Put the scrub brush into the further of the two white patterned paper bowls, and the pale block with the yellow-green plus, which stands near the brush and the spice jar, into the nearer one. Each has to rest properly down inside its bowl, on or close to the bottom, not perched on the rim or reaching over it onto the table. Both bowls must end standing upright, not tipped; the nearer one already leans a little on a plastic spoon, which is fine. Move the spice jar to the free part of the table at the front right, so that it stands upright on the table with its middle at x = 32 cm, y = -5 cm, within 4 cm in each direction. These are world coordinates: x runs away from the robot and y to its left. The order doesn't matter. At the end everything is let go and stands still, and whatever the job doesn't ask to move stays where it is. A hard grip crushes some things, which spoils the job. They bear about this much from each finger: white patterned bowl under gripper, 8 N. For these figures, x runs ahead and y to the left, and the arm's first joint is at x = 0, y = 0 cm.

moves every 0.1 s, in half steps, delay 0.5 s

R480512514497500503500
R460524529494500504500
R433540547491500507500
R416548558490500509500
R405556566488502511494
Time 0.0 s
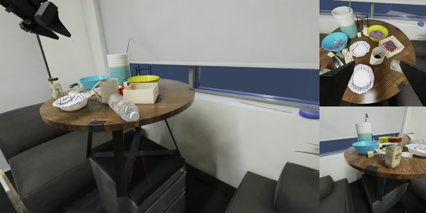C521 R416488398546565560580500440086

R404558568487502512494
R402558569487500512500
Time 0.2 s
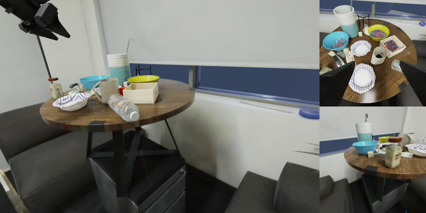C521 R412491401544567559580500440086

R402556569487500512500
R400556569488502511495
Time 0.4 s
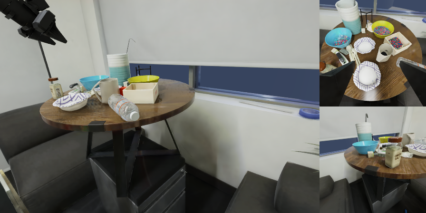C521 R404495407542571557581500441086

R400558569488502511495
R405556566490500511500
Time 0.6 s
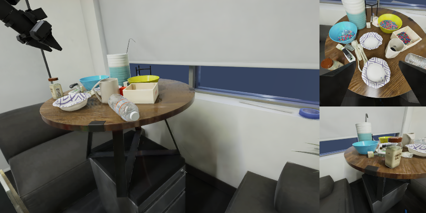C521 R394501413540575553580499440078

R412552565490500511500
R432538548490500509500
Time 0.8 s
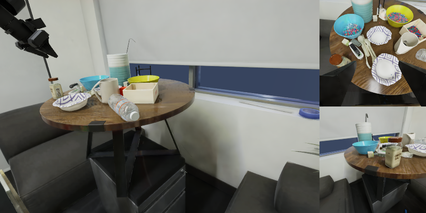C521 R384507420537579549580500441081

R450530535494500506500
R477512517
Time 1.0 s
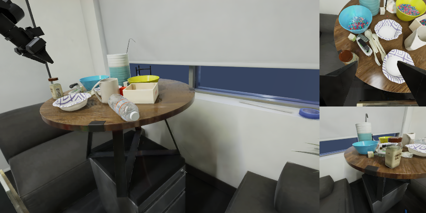C521 R374513427534582545580500440075

R493502508
hold
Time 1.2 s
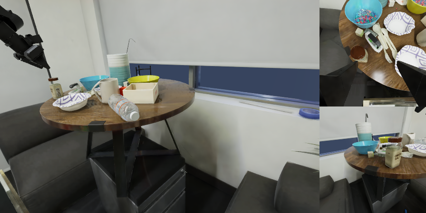C521 R365519433531585542580500440075

hold
hold
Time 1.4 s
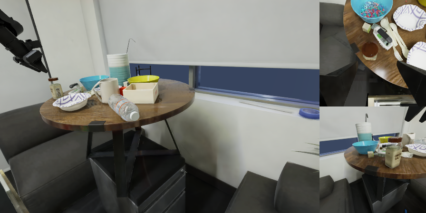C521 R360522437529587540580501440075

hold
R503520510500504500500
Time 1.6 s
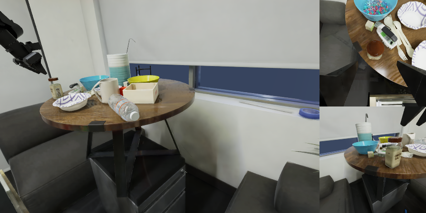C521 R358522437529587539580500440075

R509540518500508500500
R516564527499510502500
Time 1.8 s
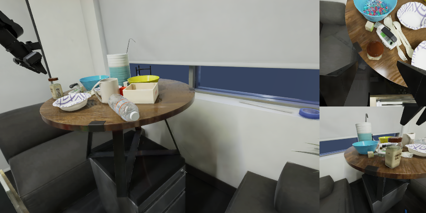C521 R359522437529587539580501440075

R520574533499510502500
R520566528
R516550522
R513536517
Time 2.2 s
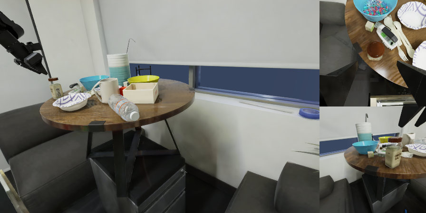C521 R359526439530587539579500438075

R509532516
R506518508
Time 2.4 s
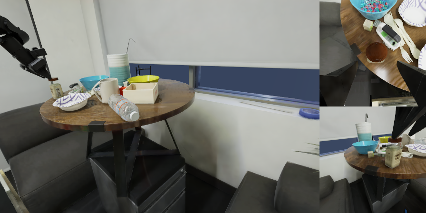C521 R361533442531587538576501435075

R501506503
hold
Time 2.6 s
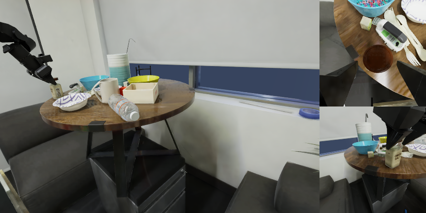C521 R363538444531587537575501434075

hold
hold
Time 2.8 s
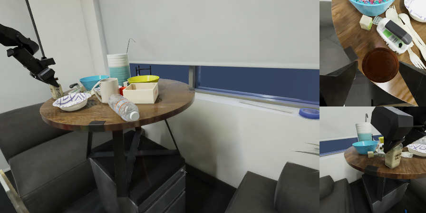C521 R364542446531587537575501434075

hold
R502498501501500498460
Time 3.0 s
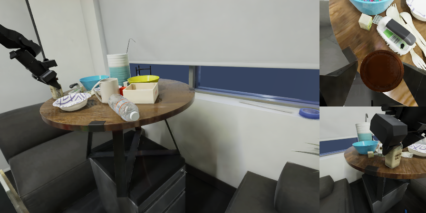C521 R364543446531588537575501434075

R500500500500500500460
R500500500500500500460
R500500500500500500460
R500500500500500500460
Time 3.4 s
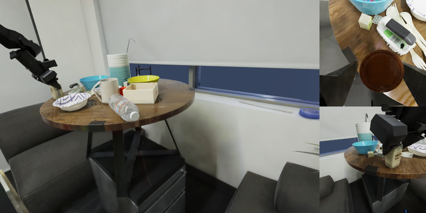C521 R364543446531588537575501434075

R500500500500500500460
R500500500500500500460
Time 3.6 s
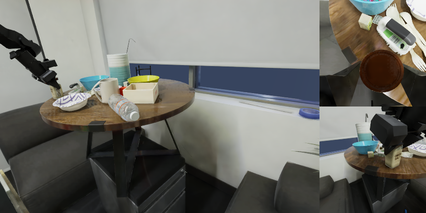C521 R364543446531587537575501434043

R501476498
R504450495
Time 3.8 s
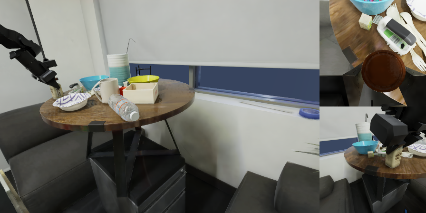C521 R364543446531588537575501434041

R528434469
R551432446500504500490
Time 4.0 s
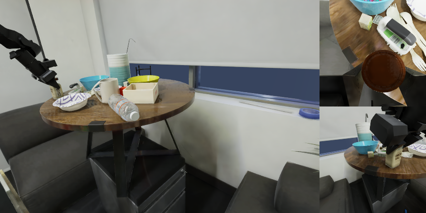C521 R364543446531588537575501434041

R574458422
R582484410500504500490
R586500405500504500490
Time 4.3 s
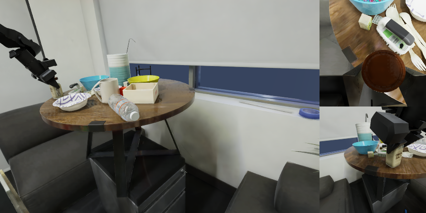C521 R364538446531588536575500434041

R586502405501504498490
R585500407501504498490
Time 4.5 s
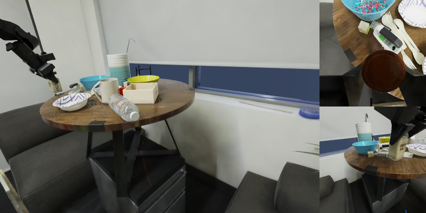C521 R369532441531588536575501434041

R585502407500504500490
R585502407500504500490
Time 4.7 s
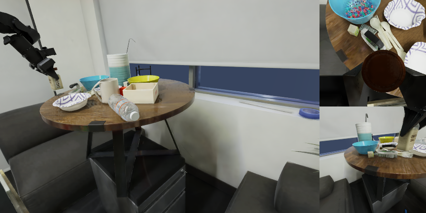C521 R377529432532588536574501433041

R587502408501504498490
R587500408501504498490
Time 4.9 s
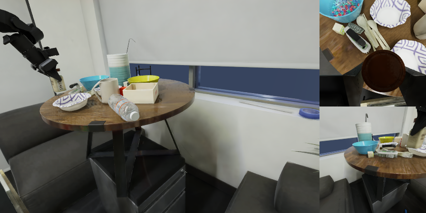C521 R386529422533588535573501431041

R585502407500504500490
R580508411500504500490
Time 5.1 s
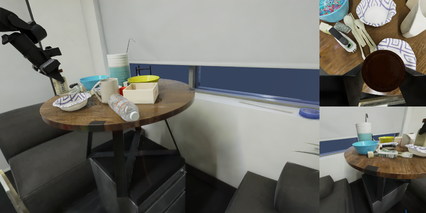C521 R395530413533588535572501430041

R575512418
R553524444501502498490
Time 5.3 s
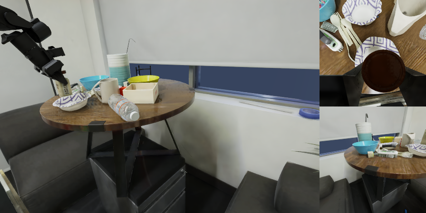C521 R403530403533588534570501429041

R533530467
R513520488
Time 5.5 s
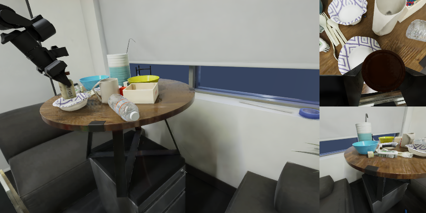C521 R412530394534588534569501428041

R506506496
hold
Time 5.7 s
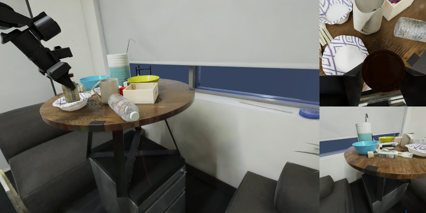C521 R420531385534588533568501427041

hold
hold
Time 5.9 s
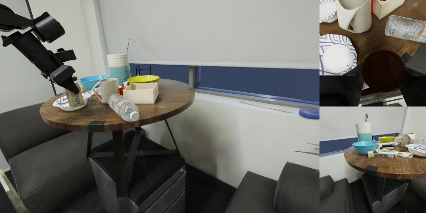C521 R423534382535587534568501426041

hold
R500518500
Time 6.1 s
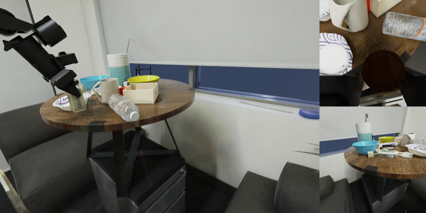C521 R424535381535587534568501427041

R499538502
R500540500
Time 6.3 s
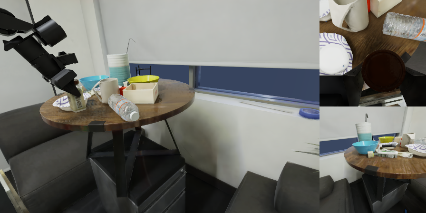C521 R424535381535587534568501427041

R500530500
R502516501500500500529
R500506500499500502529
R500500500500500500528
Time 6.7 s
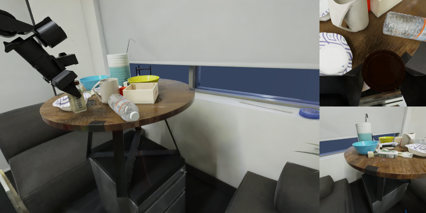C521 R424539381535587534568501427041

R498500499500500500507
hold
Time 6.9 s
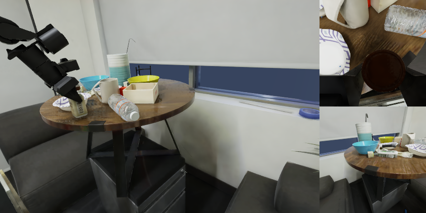C521 R424542381535587534568501427041

hold
hold
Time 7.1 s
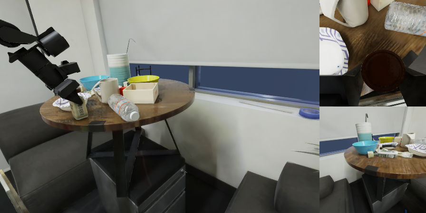C521 R424542381535587534568501427062

R500472500
R500442500
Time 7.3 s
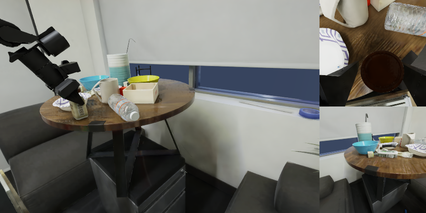C521 R424543381535587534568501427070

R497402501
R494380500
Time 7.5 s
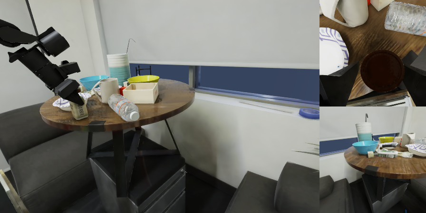C521 R424543381535587534568501427070

R472376526498486499500
R455388550497474501500
R431426582497458501493
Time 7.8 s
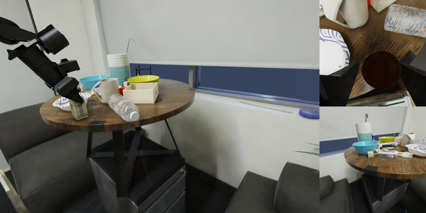C521 R424537381535587534568501427070

R419462599496450501493
R411486611496444501500
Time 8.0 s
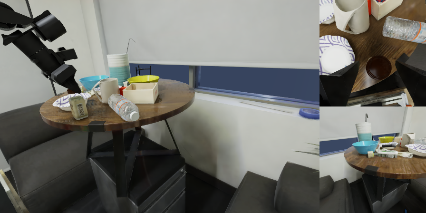C521 R424525382535587534568501427070

R411490611496444501500
R411492611495446502491
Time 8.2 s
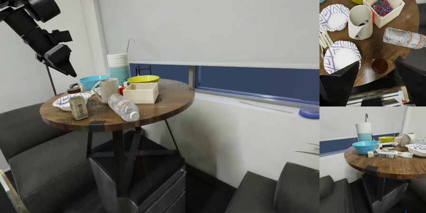C521 R420513387532588536574501433070

R409490610496446501491
R418510613496450501496
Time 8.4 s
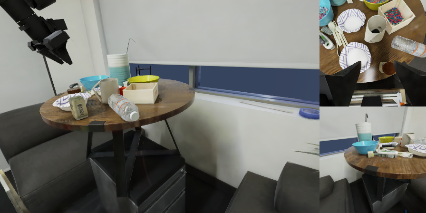C521 R412509396525588540584500446062

R426528614496452501495
R452564600497466501500
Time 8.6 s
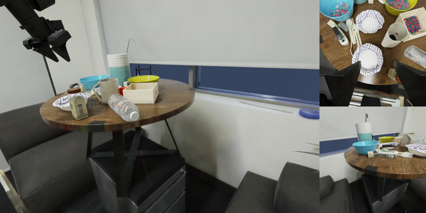C521 R404508408517589543593500464063

R474586586499480502500
R494582559499492502500
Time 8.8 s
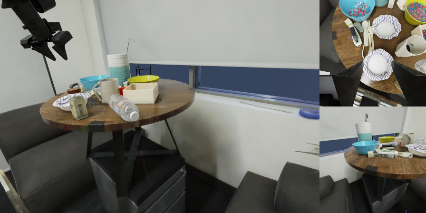C521 R395507419508589544598500482054

R501564539
R503530516
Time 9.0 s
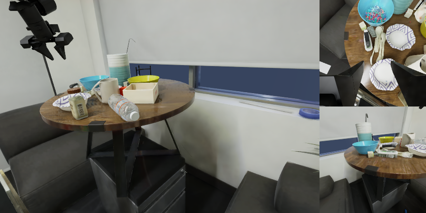C521 R388509431500590543600501499048

R501512504
hold
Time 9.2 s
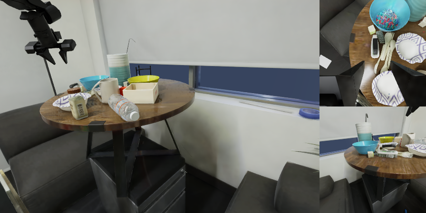C521 R385518440496590543600501507049

hold
hold
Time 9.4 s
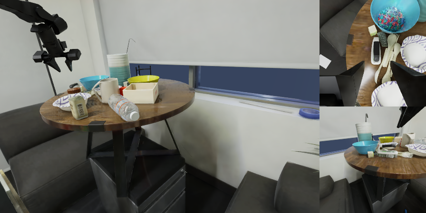C521 R385524444495590543600502508049

R497528514
R497554527
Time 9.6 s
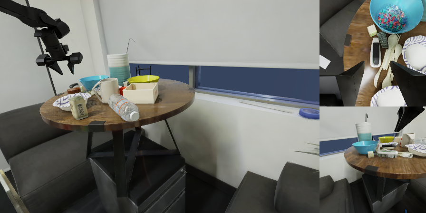C521 R385526444495590543600502508049

R498570535
R499572538
R500558532
R498544523
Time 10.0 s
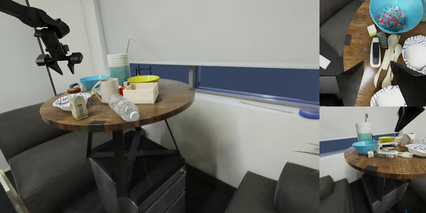C521 R385527445495590543600501508049

R500520513
R499506504
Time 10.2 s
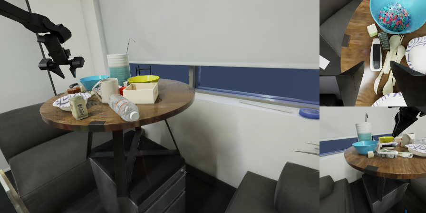C521 R385534448495590543600501509049

hold
hold
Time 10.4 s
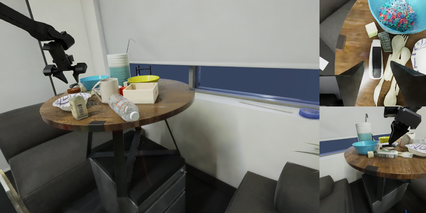C521 R385541452495590543600501509049

hold
hold
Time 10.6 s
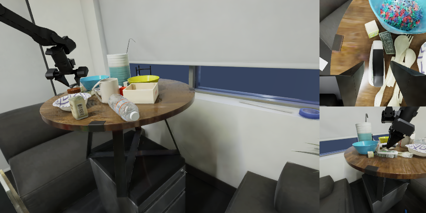C521 R384544453495590542600502509049

R499500502501500498460
R502500501501502498460
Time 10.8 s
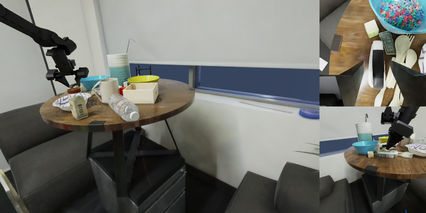C521 R384544453495590542600502509049

R500498500500500500466
R501500498500500500485
R502500501500500500487
R499500502500500500487
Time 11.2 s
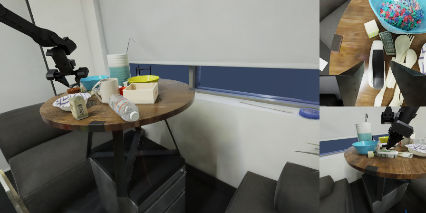C521 R384544453495590543600501509034

R499498502500500500487
R500476494
